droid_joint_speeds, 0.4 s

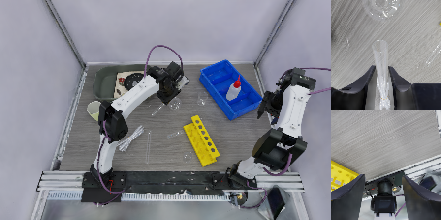R joints -28 89 92 -84 0 0, 229 -427 207, 14 -7 -99, -47 -89 0, 54. L joints -42 123 122 -70 -4 9, 354 15 152, 29 -16 -94, -74 -66 -11, 15. Camera -171 -10 951, 51 3 -86, 1 -100 -2

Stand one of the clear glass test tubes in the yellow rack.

[0.00, 0.00, 0.00, 0.00, 0.00, 0.00, 0.37, -0.21, -0.27, -0.34, 0.44, 0.00, -0.12, 1.00]
